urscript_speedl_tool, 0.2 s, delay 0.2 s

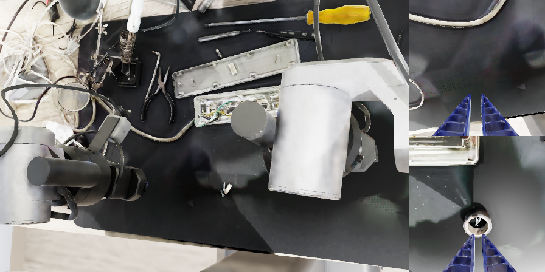R -37 645 28, 0 100 0, 100 0 4, 11. L -397 637 -6, 1 100 0, 97 -1 -23, 16. Camera 696, -38 92 11, 92 38 0

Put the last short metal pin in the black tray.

speedl(in_tool([0.000, 0.000, 0.000, 0.00, 0.00, 0.00]), a=5) # right
rq_move(226) # right
speedl(in_tool([0.033, 0.135, 0.017, -0.01, -0.01, 0.23]), a=5) # left
rq_move(218) # left
